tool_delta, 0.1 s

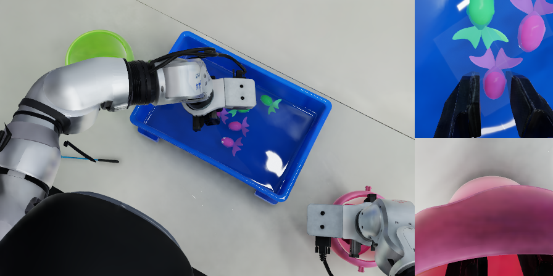R 237 706 21, -2 100 -1, 10 1 100, 25. L 13 719 226, 26 97 -1, 2 -1 -100, 25. Camera 744, 0 97 24, 100 0 0

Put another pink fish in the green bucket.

R501500501500500499501 L497500501500499500491
